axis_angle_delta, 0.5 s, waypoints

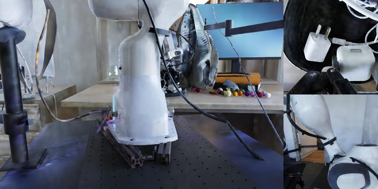R 623 -273 36, 17 -27 -95, 82 58 -2, 46. Camera -657 99 260, 97 -15 -20, -16 -99 -2

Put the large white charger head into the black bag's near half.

position: 0.9 -0.3 -1.1; rotation: -0.40 -0.87 -0.29 1.0; gripper: 0.6
